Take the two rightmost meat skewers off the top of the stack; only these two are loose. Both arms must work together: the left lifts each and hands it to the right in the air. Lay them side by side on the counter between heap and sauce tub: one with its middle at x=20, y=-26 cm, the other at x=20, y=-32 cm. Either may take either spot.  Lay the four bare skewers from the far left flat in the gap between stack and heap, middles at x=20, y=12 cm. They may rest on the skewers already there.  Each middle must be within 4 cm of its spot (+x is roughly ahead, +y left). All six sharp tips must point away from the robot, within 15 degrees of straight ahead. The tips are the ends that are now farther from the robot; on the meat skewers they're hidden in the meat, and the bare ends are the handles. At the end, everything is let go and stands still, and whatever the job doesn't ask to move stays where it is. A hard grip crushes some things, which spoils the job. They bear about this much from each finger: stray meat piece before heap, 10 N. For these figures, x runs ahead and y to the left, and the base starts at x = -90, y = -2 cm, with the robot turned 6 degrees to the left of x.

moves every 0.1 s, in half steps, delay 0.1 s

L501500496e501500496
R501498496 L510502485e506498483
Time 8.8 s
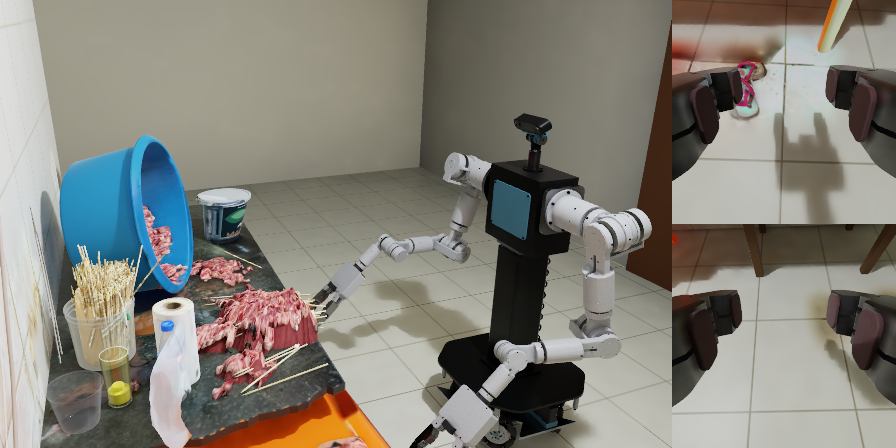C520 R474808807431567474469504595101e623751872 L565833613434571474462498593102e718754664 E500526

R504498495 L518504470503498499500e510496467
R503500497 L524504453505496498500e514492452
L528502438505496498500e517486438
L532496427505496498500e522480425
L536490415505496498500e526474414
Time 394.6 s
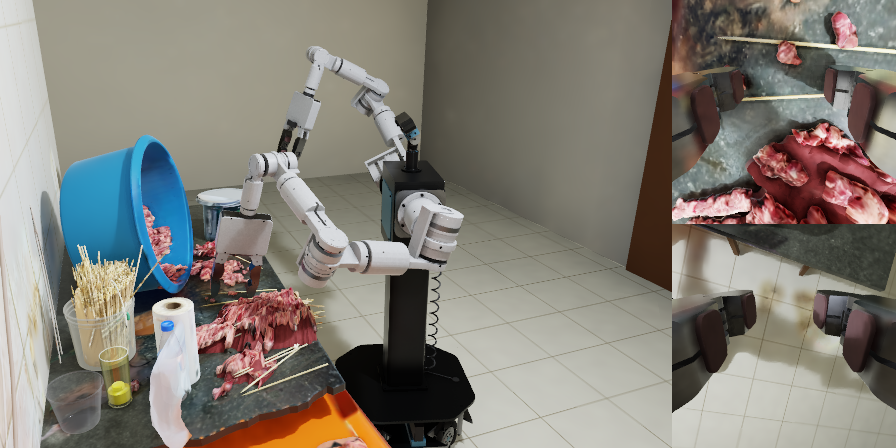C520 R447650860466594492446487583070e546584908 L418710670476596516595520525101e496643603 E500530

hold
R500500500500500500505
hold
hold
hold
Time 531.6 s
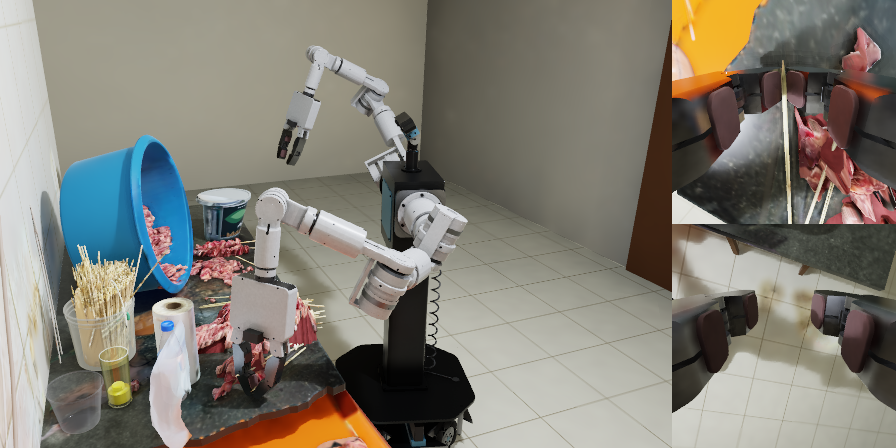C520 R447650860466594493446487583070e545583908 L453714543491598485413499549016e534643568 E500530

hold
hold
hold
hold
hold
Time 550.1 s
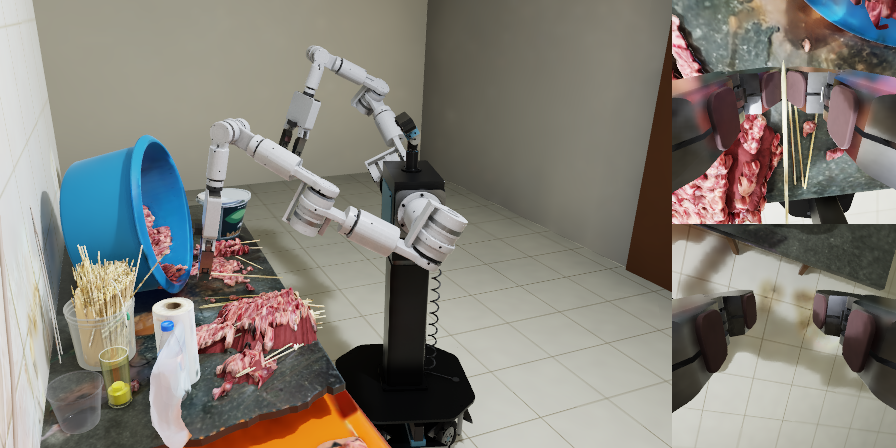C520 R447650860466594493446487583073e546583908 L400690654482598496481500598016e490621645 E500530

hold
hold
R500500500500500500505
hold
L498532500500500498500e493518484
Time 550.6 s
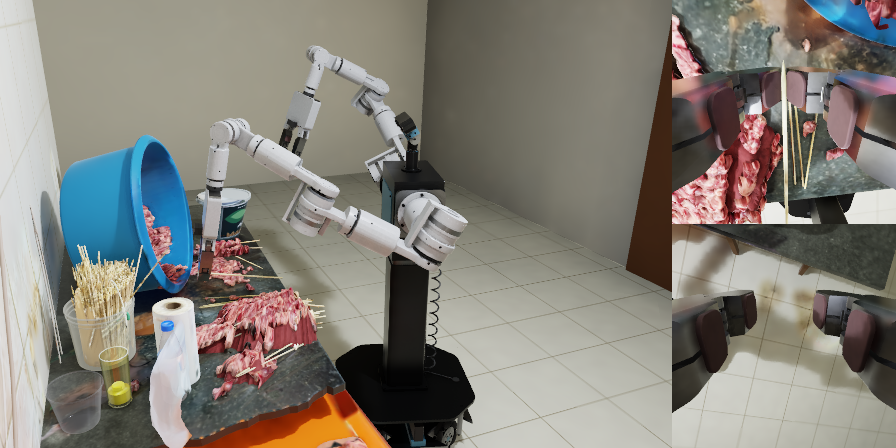C520 R447650860466594493446487583068e546583908 L400690654482598496481500598016e489624643 E500530

L494596500500498494500e481558451
L494640504500498494500e476592432
L498614506e484580439
L500550504e494538472
R500500500500500500505 L500510500
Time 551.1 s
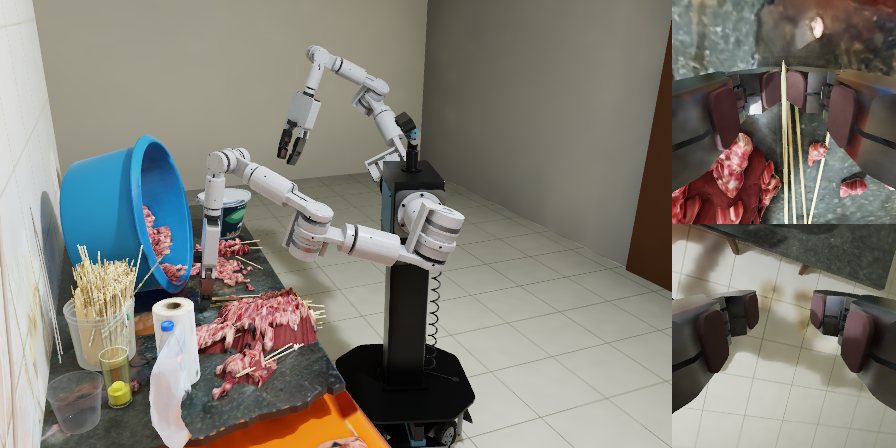C520 R447650860466594493446487583071e546583908 L399714654485599496479501598016e486635634 E500530

hold
hold
hold
R500500500500500500505
hold
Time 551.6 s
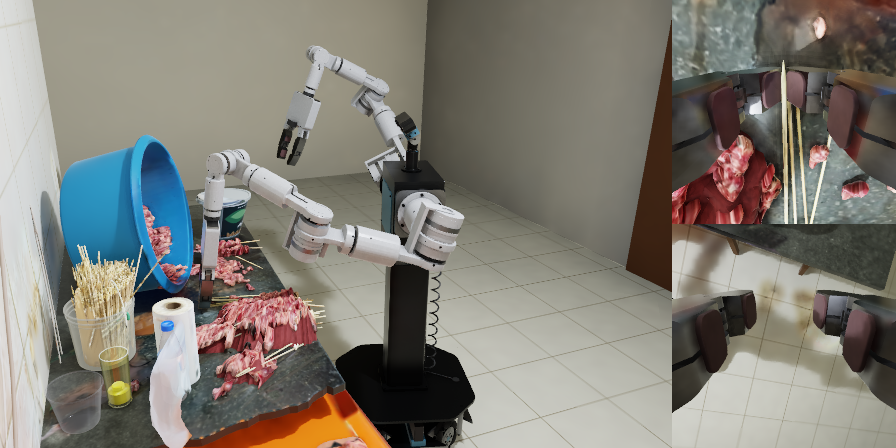C520 R447650860466594493446487583072e546583908 L398714654485599496479501598016e486636634 E500530

hold
hold
R500500500500500500505
hold
L500500500502500500513
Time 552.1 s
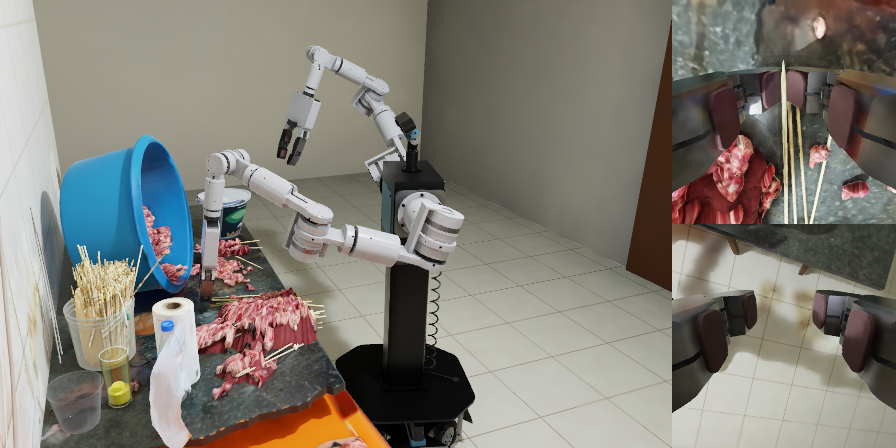C520 R447650860466594493446487583067e546583908 L398714654485599496479501598016e486636634 E500530

R500500500500500500505 L500498500502500500513
L500494500500500500508
L500492500
L500482500500500500493
R498500500500500500506 L500474500
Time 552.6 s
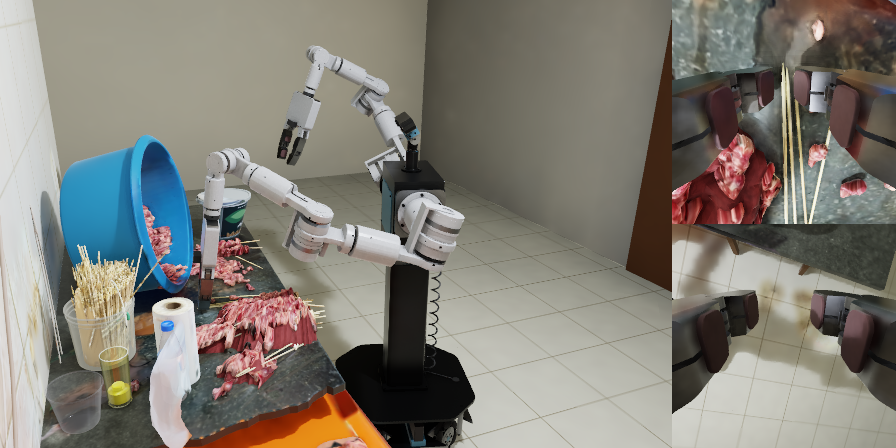C520 R447650860466594493446487583073e546583908 L398711654485599496479500598021e486635635 E500530

L500470502502500500505
L500470500
L500470500
L500472502
L500476502
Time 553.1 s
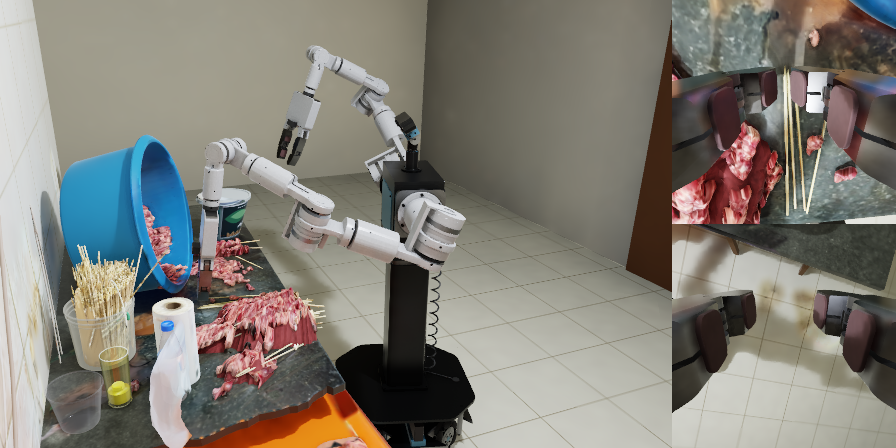C520 R447650860466594493446487583072e546583908 L398704654485599497479500598023e487630640 E500530

L500486500
L500496502
L500500500
hold
hold
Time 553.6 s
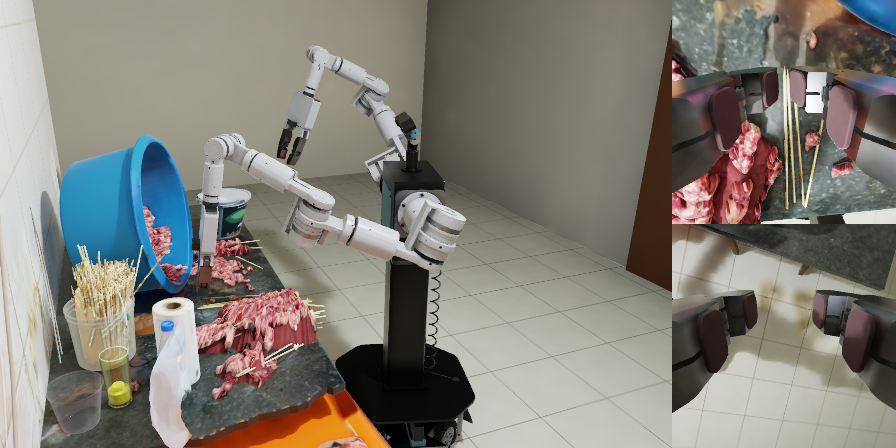C520 R447650860466594493446487583068e546583908 L398702654484599497479500598025e487629643 E500530

R502500500500500500505
hold
hold
hold
R500500500500500500505
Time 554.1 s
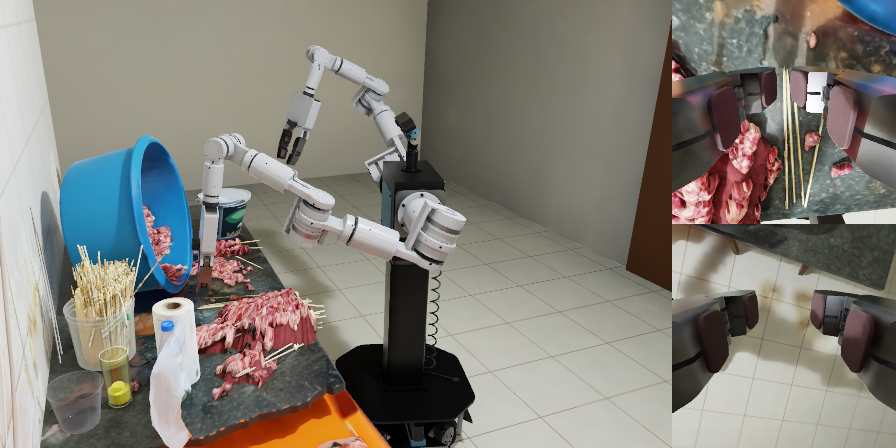C520 R447650860466594493446487583073e546583908 L398702654485599497479500598024e487629643 E500530

hold
hold
hold
R500500500500500500505
hold
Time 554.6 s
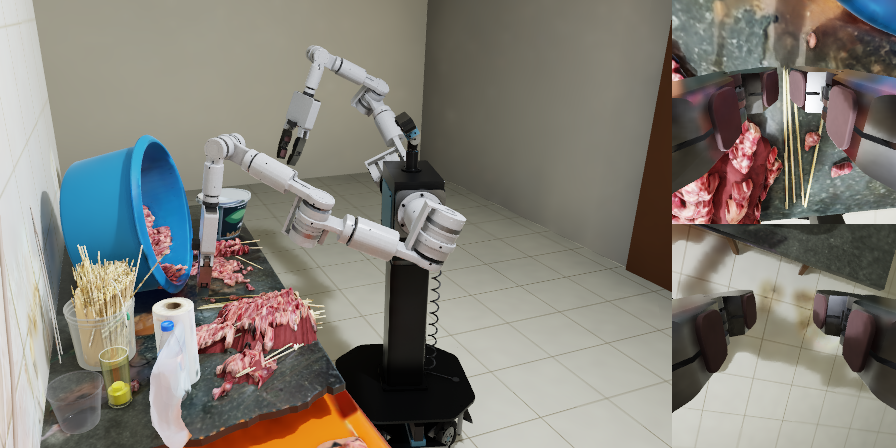C520 R447650860466594493446487583072e546583908 L398702654485599497479500598024e487629643 E500530

hold
hold
hold
hold
hold
